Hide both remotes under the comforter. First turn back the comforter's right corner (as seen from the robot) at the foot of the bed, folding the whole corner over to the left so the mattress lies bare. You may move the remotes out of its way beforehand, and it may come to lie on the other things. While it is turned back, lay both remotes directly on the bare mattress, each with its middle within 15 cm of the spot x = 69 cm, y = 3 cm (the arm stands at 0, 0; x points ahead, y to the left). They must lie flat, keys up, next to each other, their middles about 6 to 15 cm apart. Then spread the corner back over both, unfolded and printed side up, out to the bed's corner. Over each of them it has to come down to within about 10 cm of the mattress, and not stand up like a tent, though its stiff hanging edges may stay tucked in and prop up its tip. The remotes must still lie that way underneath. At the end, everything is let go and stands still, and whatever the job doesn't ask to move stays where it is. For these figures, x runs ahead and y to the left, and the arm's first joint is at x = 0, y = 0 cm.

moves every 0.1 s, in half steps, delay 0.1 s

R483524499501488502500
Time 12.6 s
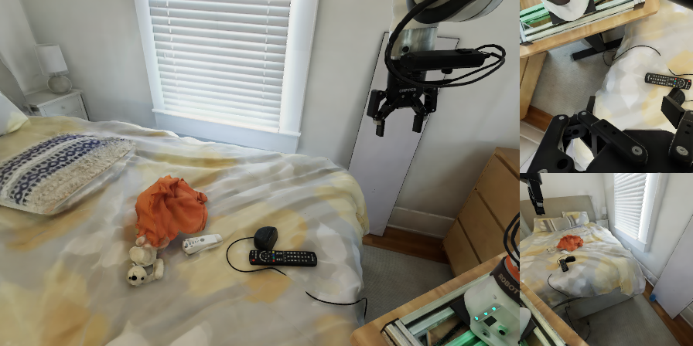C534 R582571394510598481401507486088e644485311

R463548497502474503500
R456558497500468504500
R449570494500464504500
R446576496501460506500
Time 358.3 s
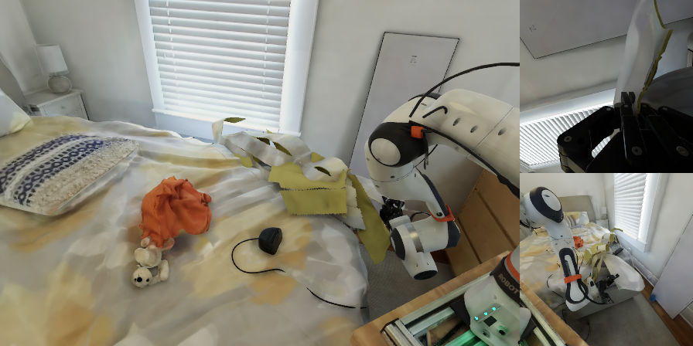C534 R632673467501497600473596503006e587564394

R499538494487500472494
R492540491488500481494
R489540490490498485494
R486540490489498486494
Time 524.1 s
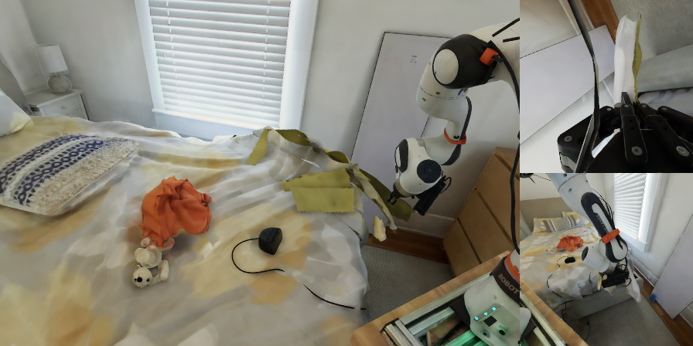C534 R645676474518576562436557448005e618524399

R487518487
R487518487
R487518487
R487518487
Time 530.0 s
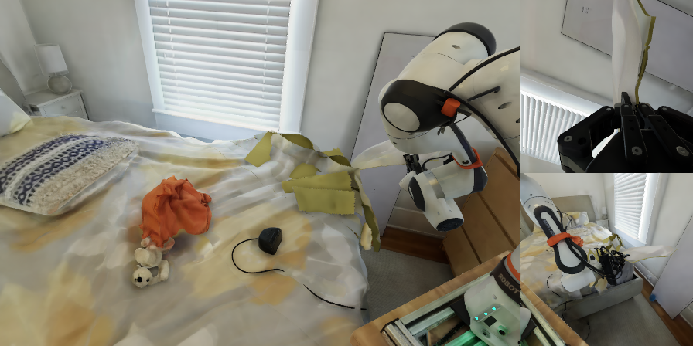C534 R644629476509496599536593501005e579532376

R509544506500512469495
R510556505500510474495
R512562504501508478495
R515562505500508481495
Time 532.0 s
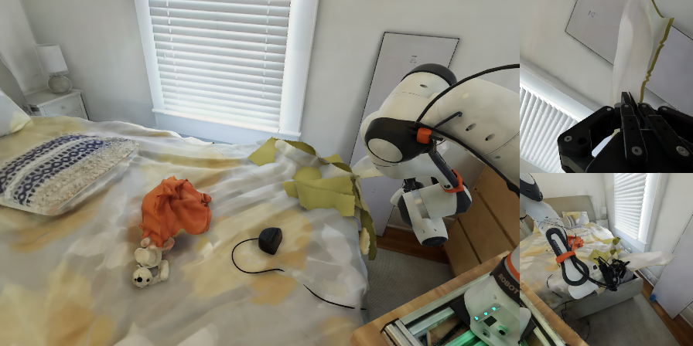C534 R646641477514487598552585504005e576550381

R493522500495500496494
R491516501
R490514499
R488512500
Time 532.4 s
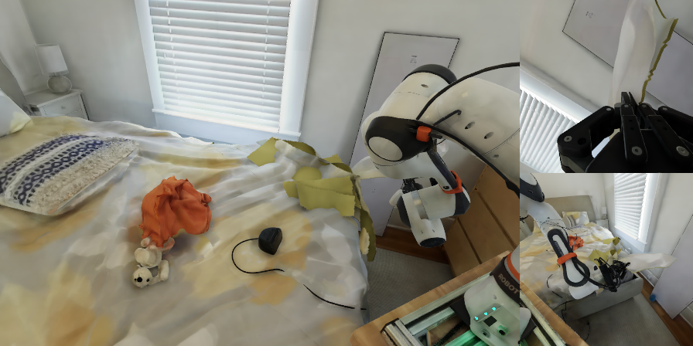C534 R646642477515487598553585503006e577550382

R488512500
R488512500
R488512500
R488512500
R488512500
R488512500
R488510500
R488510500
R492510503
R493510504499498498494
R495510508
R499510510500498496494
R500508512
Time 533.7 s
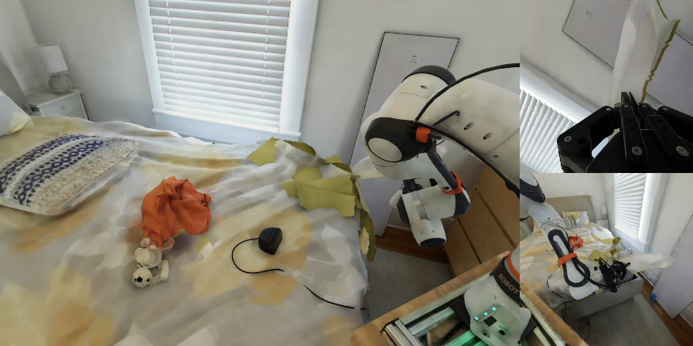C534 R647643477515488598554584502006e577551383

R501508513501498494494
R497506511
R496502509
R494500509
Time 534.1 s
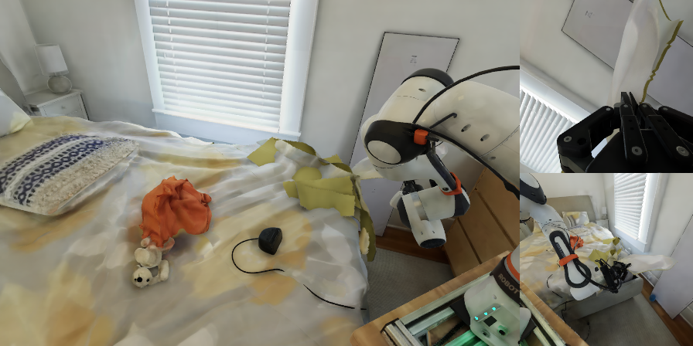C534 R648644477515487598555584502007e577552383

R494500509
R493498507
R493498507
R493498507
R493498507
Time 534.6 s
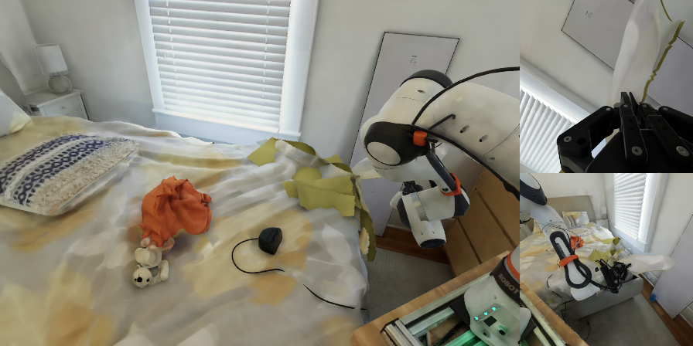C534 R648644478515487598556583502007e577553383

R493498507
R493498507
R492496505
R492496505
R492496505
R493498507
R494502509501496502493
R496504509
R497508511502494503493
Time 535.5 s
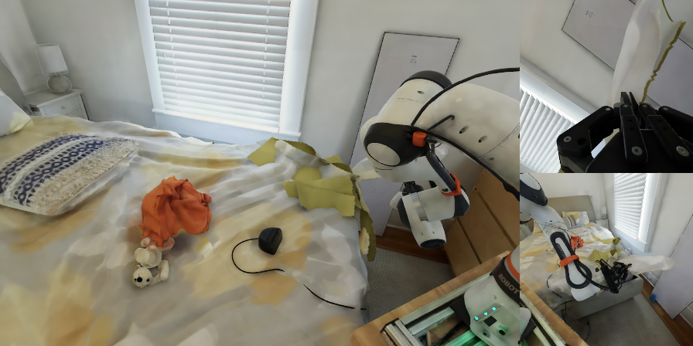C534 R648645478515487598556583502007e578554384

R499510510501494506493
R500510512501494506493
R500510512501494506493
R500512512501494506493
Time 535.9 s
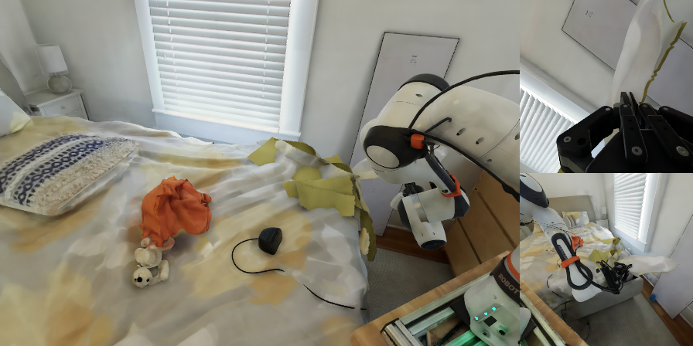C534 R649646478514486598556583503007e578556384

R499512510500494507492
R500512512500494507492
R500512512500494507492
R500512512500494507492
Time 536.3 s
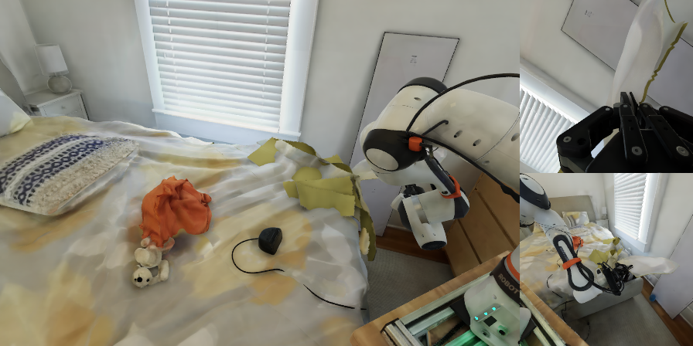C534 R650647479514486598555583504008e578558385

R500514512501494509492
R500514512500494507492
R500514512500494507492
R500514512500494507492
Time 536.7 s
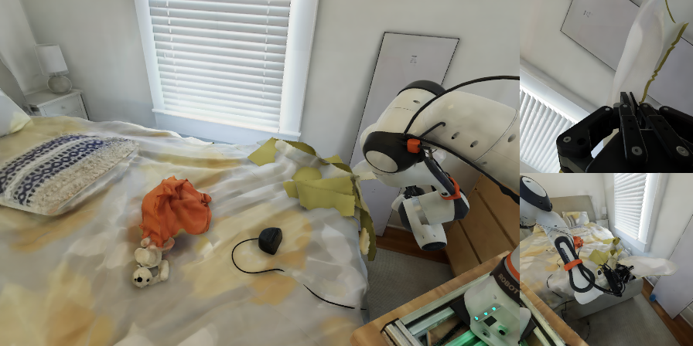C534 R651648480514486598554584505008e579559386

R500514512500494507492
R500514512498494508492
R497510511500494507491
R496508509499494506491
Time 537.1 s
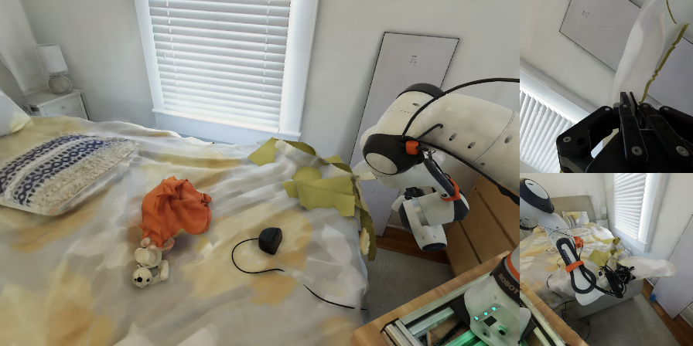C534 R652650480513485598553585505008e580561387

R495506508499494506491
R493504507499496506491
R493502507499496506491
R493502507498496504491
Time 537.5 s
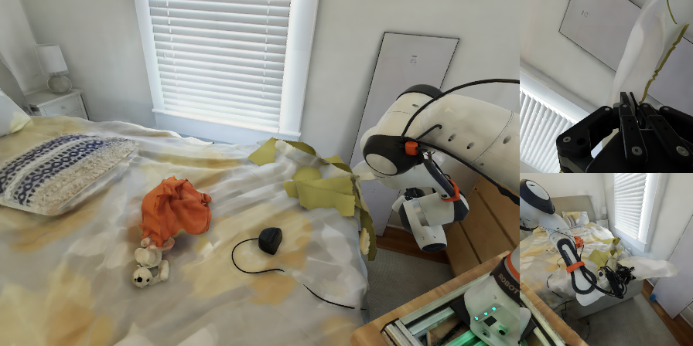C534 R652650481513485598552585506009e580562387

R493502507498496504491
R492500505
R490498504
R490496504
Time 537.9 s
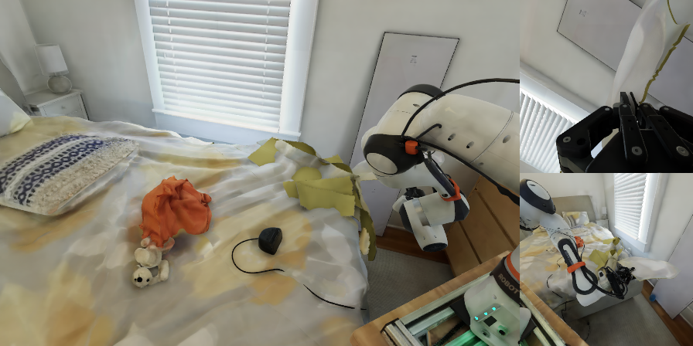C534 R653651481513486598551586505009e581562388

R488494503
R488494503
R488494503
R492496505501496502491
R493498507500496504491
R496500509501494506491
R497502511501494506491
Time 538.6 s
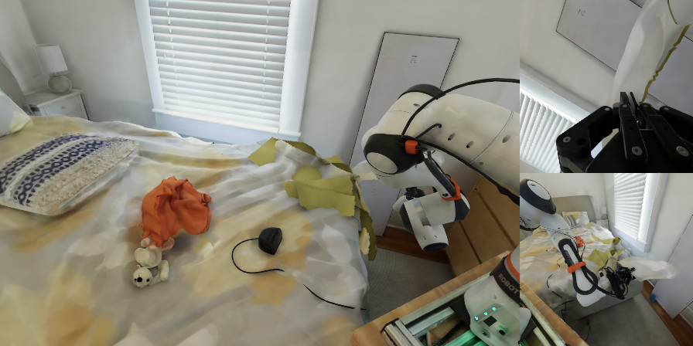C534 R653652481513487598550586505009e581562388

R500502512503494508491
R501500513503494508491
R501498513504494507491
R501498513504494507491
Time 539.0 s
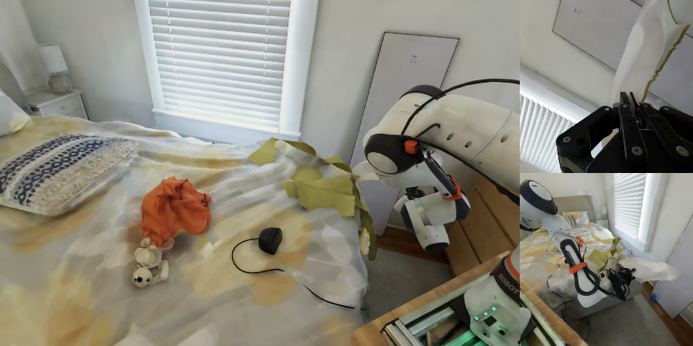C534 R654654482512488599547588505009e583563390

R502496515504494507491
R504494514504494507491
R505494516506494506491
R505492516506494506491
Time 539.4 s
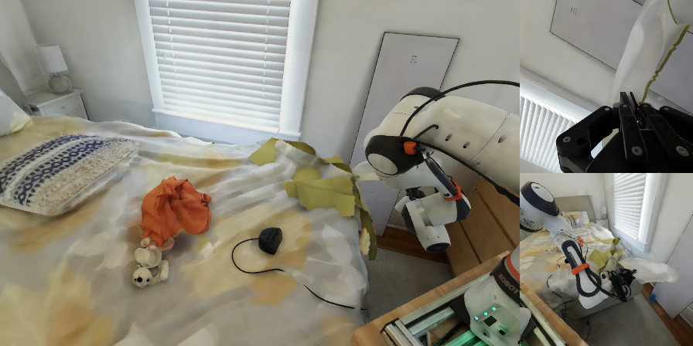C534 R655655483511489599544590505009e584564391

R506492517506494506491
R506490517506494506491
R508490516506494506491e517502515
R508488516506494506491e520502516
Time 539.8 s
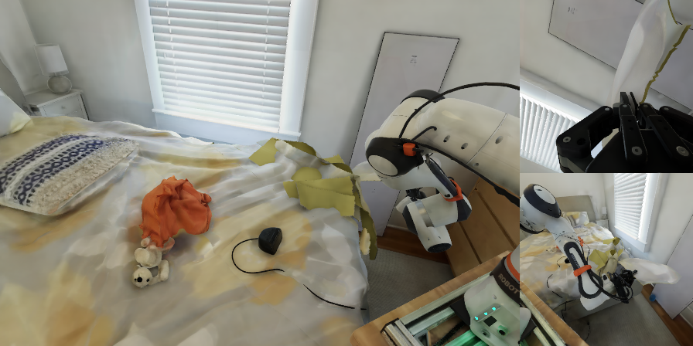C534 R656657484509489599541591506009e585566392

R509488518507496507491
R509488518505496508491
R508488516505496508491
R508488516505496508491
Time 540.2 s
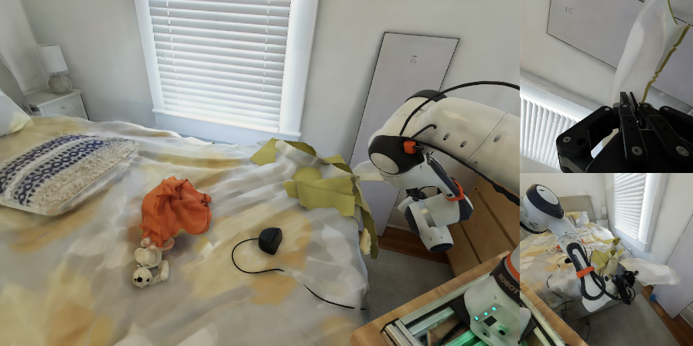C534 R657658485508489599539592507009e588566394

R510486515507496507491
R510486515507496507491
R510486515507496507491e520502516
R511486517507496507491e522500517
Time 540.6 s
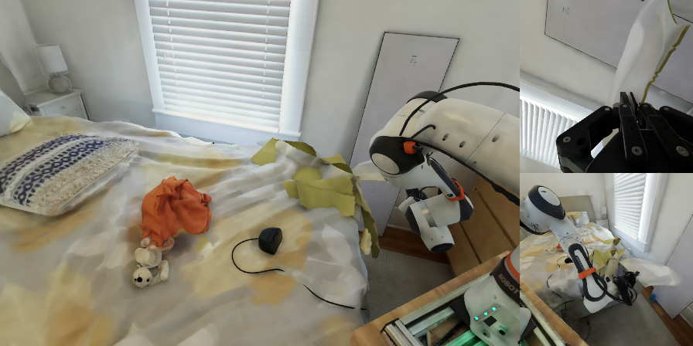C534 R658660486507490599536593507009e590567396

R512486516508496509491
R512486516506496510491
R510484513507498507491
R506482510506498506491
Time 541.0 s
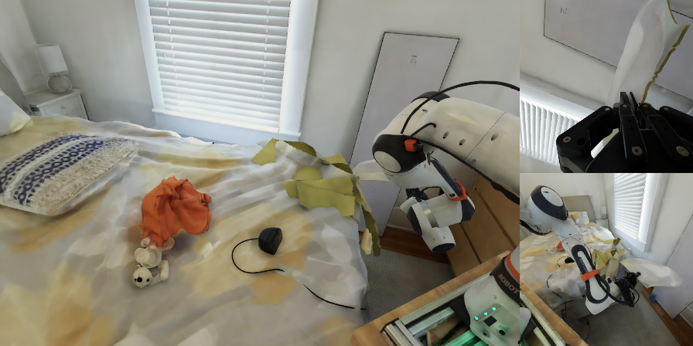C534 R659661488506489599533594508008e592568398

R504480507505498504491
R503480505505498504491
R503478505507500503491
R503478505506500501491
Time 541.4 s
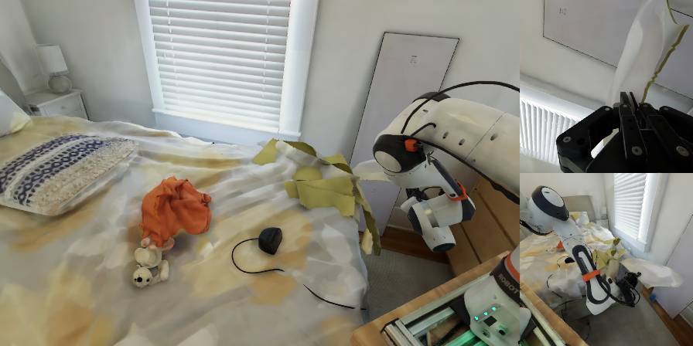C534 R660661488505489599532594508008e593568398

R503480505
R503482505
R500484504
R498488501
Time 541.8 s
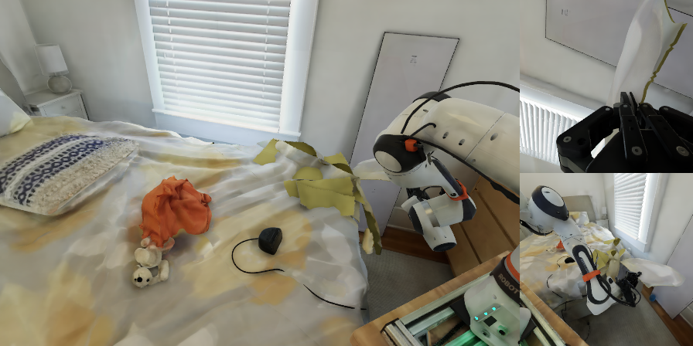C534 R660660489505488599531594510008e593568398

R496492500
R496494500
R494496499
R494498499
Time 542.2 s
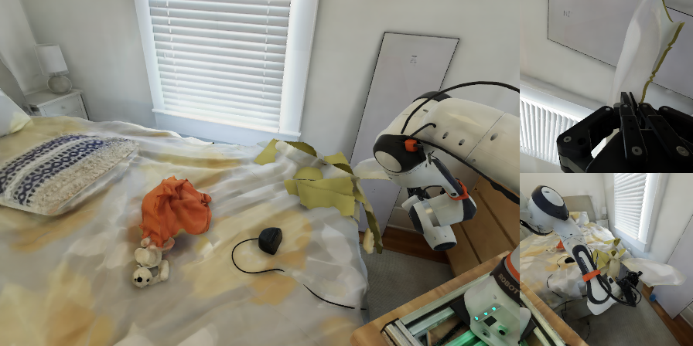C534 R660659489505487599531594511007e593568398

R494498499
R494498499
R494500499
R494500499
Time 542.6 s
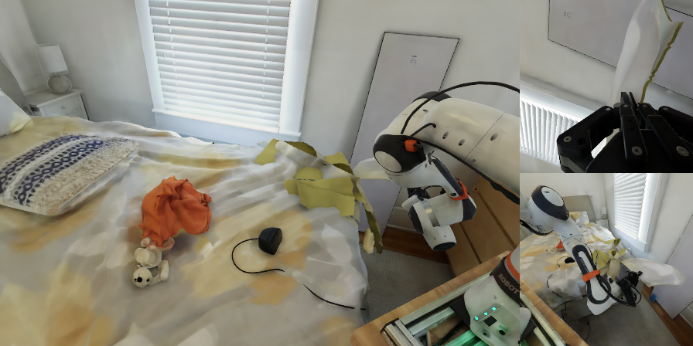C534 R660658489506487599531594511007e593568398

R494500499
R494500499
R494500499
R497516502498498508493
R498532508497496518493
R500546512497496525493
R501560516496494528493
R502572518496494531494
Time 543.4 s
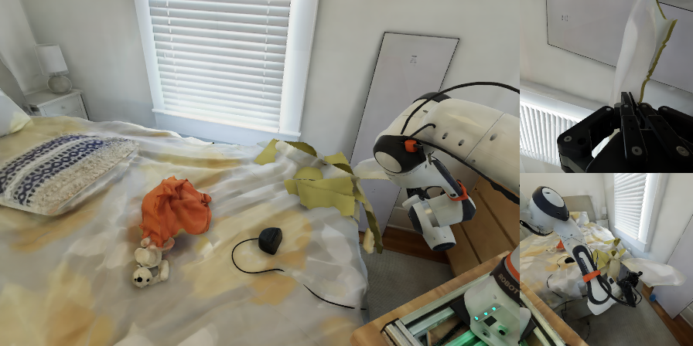C534 R661659489506487599523597512006e594569399

R500578519494492532494
R498580520494492532494
R497578518494492532495
R494578518494492532495
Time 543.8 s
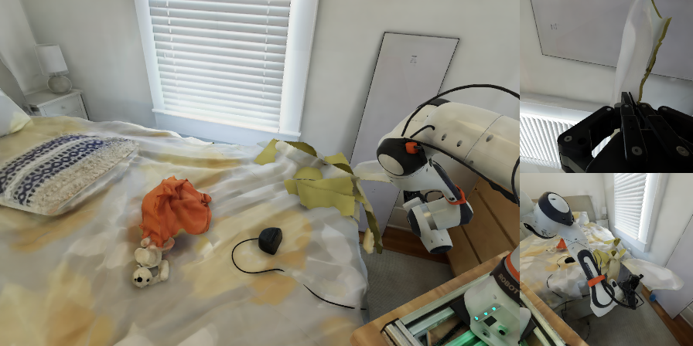C534 R662667492506488599507599512005e599573401

R493578516494492532495
R488578515492494533495
R485578514492498533495
R483576515491502531495
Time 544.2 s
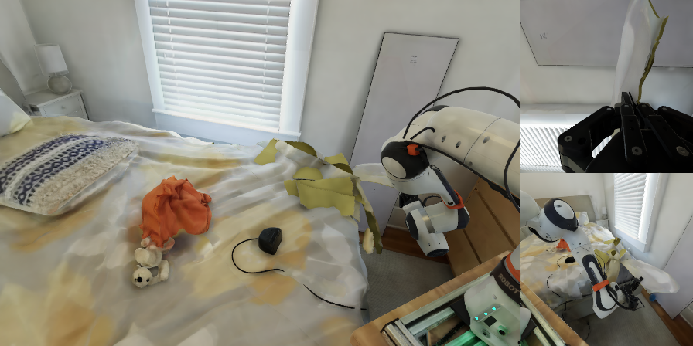C534 R662674493505489599491599511005e604577403

R482576516491504531495
R480574517490504532495
R480572517491504534495
R481572519491504534495
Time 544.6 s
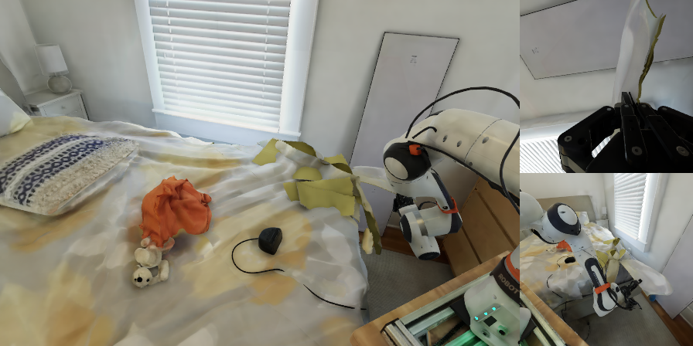C534 R660683495508492599476597510005e607580404

R483570518492504533495
R481570519492504533495
R480568517492504533495
R476568518491504534495
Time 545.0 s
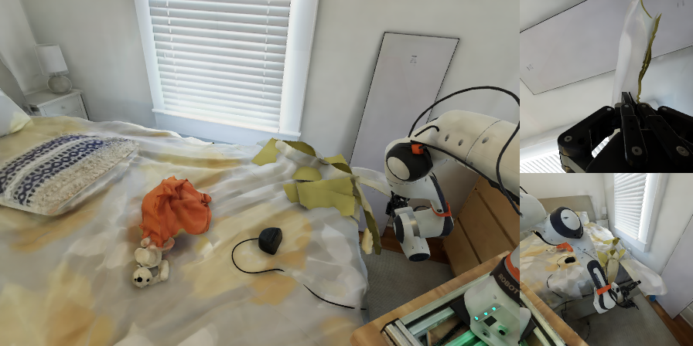C534 R657690497512495599461592509005e610582405

R473566517491504534495
R471562518491504534495
R471560518490506532495
R471556518491504531495
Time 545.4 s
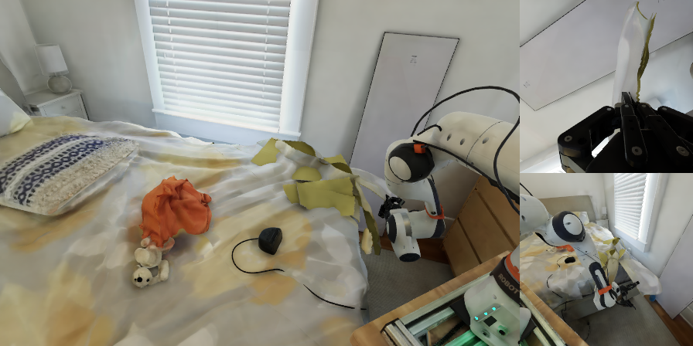C534 R653697499515500599447585508005e613584405

R475552516491504527495e513518499
R480548513493504523495e511520498
R488538507493502516495
R492536505495504515495
